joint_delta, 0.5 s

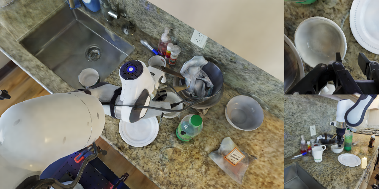R joints 2 7 -4 -140 -22 157 -34, 531 -27 117, 19 -16 -97, -74 62 -25, 36. Camera 281 -167 933, 28 23 -93, 64 -77 0

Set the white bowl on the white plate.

R500610478529457581540500
